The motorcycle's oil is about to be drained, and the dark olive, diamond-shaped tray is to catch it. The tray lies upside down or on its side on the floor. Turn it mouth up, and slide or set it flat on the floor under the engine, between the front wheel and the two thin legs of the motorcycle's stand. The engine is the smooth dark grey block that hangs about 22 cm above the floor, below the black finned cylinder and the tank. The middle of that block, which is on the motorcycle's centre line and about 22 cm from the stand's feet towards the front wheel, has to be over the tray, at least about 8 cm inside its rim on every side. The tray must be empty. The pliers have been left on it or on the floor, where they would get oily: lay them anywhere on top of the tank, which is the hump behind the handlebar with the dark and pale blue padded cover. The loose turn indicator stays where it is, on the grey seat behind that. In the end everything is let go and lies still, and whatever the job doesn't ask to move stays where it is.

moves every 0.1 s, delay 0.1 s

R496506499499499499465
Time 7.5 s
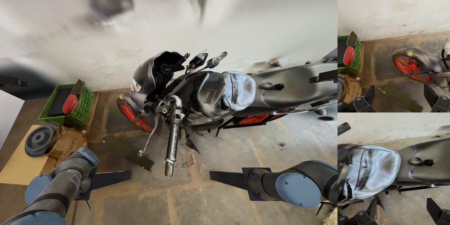C564 R639585327498588548600501501088 L347585326497587550600502503087

R492511497499498499465
R479529493496495497465
R468544489495493495490
R454565483492490492471
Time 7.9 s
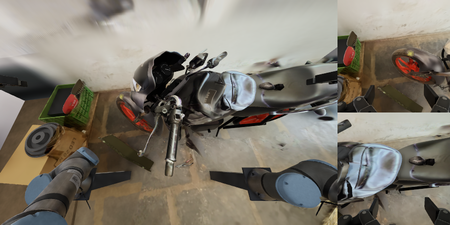C564 R637588326498588547600500503075 L347585326497587550600502503087

R443580479491487490485
R435592474490485488500
R431599471490484487500
R430603468490483486500
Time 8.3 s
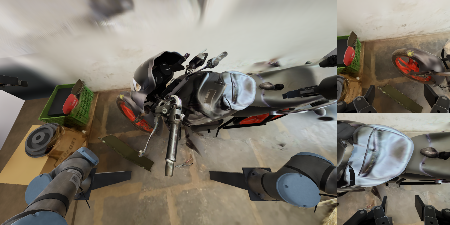C564 R624606321501591540599494513053 L347585326497587550600502503087

R430605466490483485500
R431606463491483485500
R432607461491483485500
R434608458492484485500
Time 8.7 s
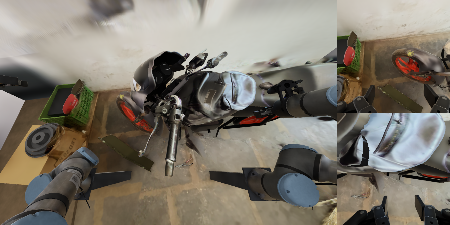C564 R607631314506594533595484528053 L347585326497587550600502503087

R435608456493484485500
R438608454494484486500
R440608453495483486500
R443608452497483486500
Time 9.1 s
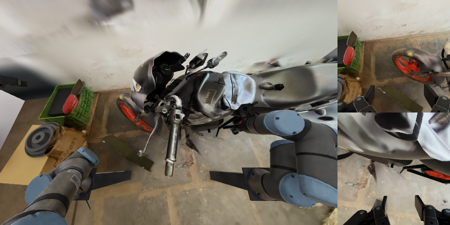C564 R591657303514595528587475542053 L347585326497587550600502503087

R445608451497483487500
R449607451499483487500
R453605451500482488500
R457603452501482488500
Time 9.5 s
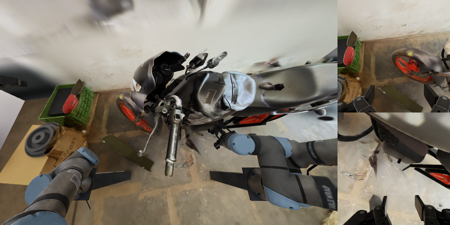C564 R577683292520594529577467554053 L347585326497587550600502503087

R461601453502482489500
R465599454502482490500
R467599455503482491500
R470600455503481492500
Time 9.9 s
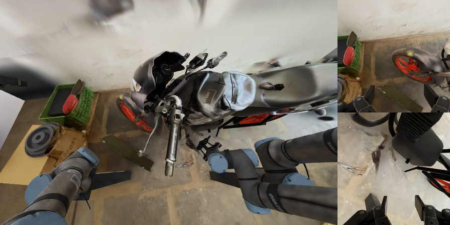C564 R567707280524591533565459564053 L347585326497587550600502503087

R471602455503481493500
R472606455503480494500
R474610455503479495500
R476616457501479497500
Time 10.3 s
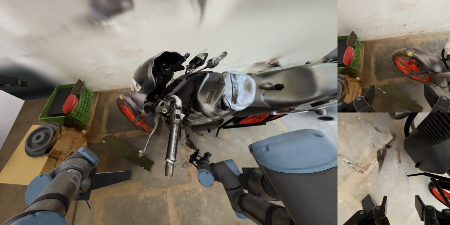C564 R559731269524589539551454573053 L347585326497587550600502503087

R477620460500478498500
R478624465497479498500
R479627470495479499500
R479629477493480499500
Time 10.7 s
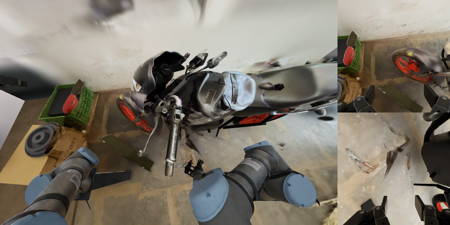C564 R553759259519588543537453580053 L347585326497587550600502503087

R478631483490481500500
R478632489488481500500
R478633494487482500500
R478633499485482500500
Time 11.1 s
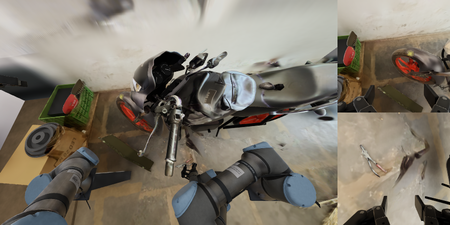C564 R547790254513591539523459588053 L347585326497587550600502503087

R478633503485483500500
R478632505484483501500
R478632507483484501500
R479631508483484502500
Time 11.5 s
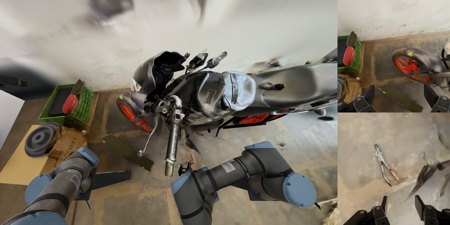C564 R541822254508595529509471595053 L347585326497587550600502503087

R480630509483484502500
R482626510483484502500
R484622510483484502500
R487609509484486503500
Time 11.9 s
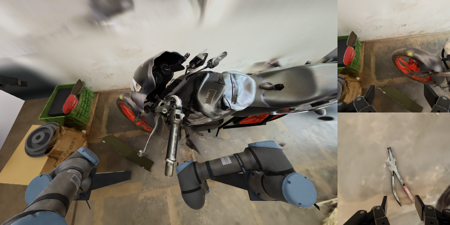C564 R536854256504599515496485599053 L347585326497587550600502503087

R489596508486487503500
R493573507489490503500
R495554505492492502500
R498534503495495501500
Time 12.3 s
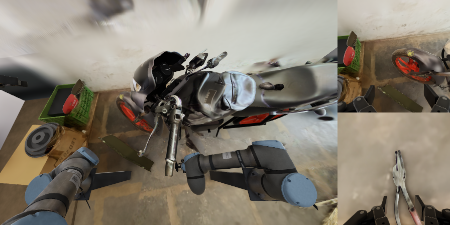C564 R533877258501600504486497599053 L347585326497587550600502503087

R499520502497497501500
R500511501
R501506501
R501503501
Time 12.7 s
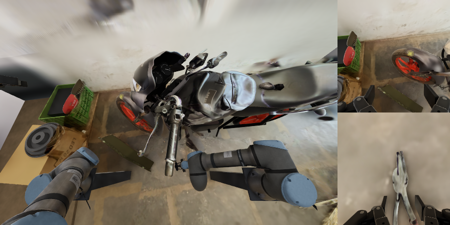C564 R532884258500600500483500598053 L347585326497587550600502503087

R502502500
hold
hold
hold
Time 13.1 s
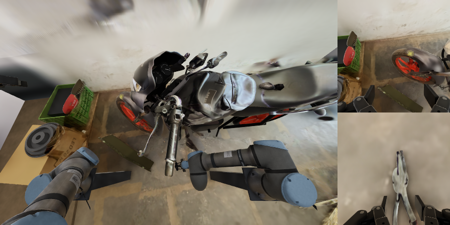C564 R532884258500600500482500598053 L347585326497587550600502503087

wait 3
R499500500
R499501501
R499502501
R500503501500499500500
R500504501
R501504501
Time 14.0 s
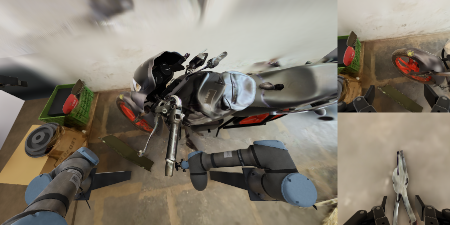C564 R532885258500600500482500598053 L347585326497587550600502503087

R501504501
R501504502500499499500
R501504502
R501504502500498499500
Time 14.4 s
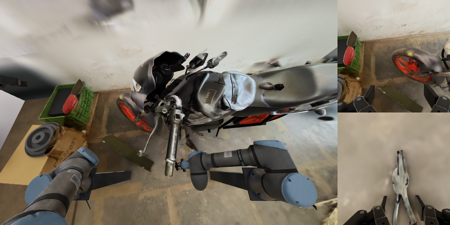C564 R532885259500600500481500598053 L347585326497587550600502503087

R501504501
R501504501
R500504501
R500505501
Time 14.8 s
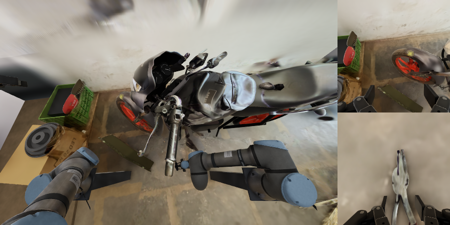C564 R532886259500600500480500598053 L347585326497587550600502503087

R500504501
R501504501
R501504501
R501504501
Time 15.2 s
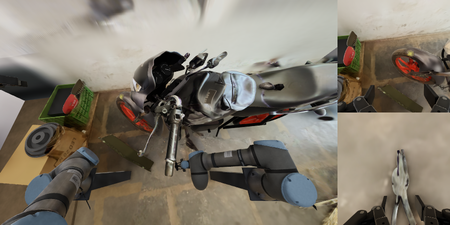C564 R532887259500600500480500598053 L347585326497587550600502503087

R501504501
R500504501
R500504501
R500504500
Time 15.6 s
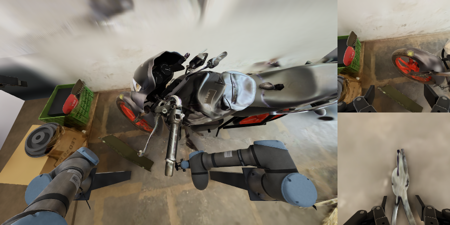C564 R532888259500600500480500598053 L347585326497587550600502503087

R500504500
R501503500
R501502500
hold
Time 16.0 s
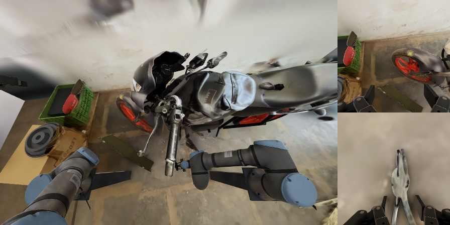C564 R532889259500600500480500598053 L347585326497587550600502503087

hold
hold
R500501500500499500460
R500501500500499500460
R500501500500499500460
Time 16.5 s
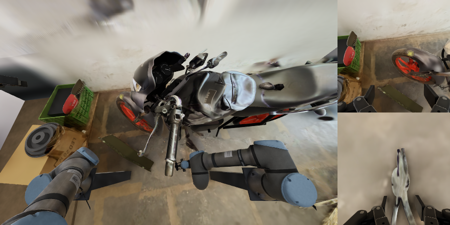C564 R533889259500600500480500598053 L347585326497587550600502503087

hold
R500501500500500500460
R500500500500500500469
R500500500500500500473
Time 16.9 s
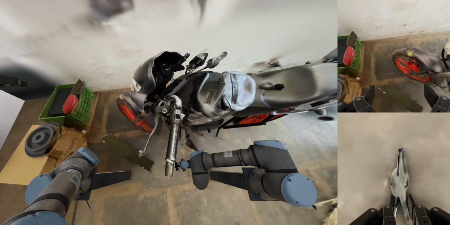C564 R533889259500600500479500598028 L347585326497587550600502503087

R500500500500500500473
R500500500500500500473
hold
R500496500
R500493500
R502478501499502500490
R501463501499504500490
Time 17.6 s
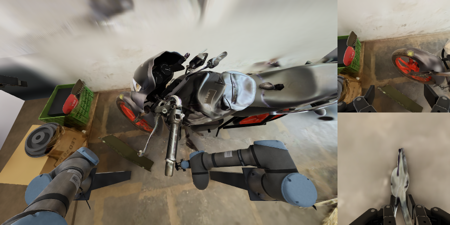C564 R533889259501600500479500598028 L347585326497587550600502503087

R504437503497509500490
R508417505496515500490
R514395508494521499490
R518379510492526499490
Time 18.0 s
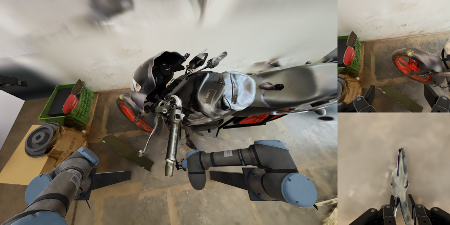C564 R535877260501600498485502599028 L347585326497587550600502503087

R522367511491529499490
R524360512490531499490
R525355512490532499490
R526353513490532499490
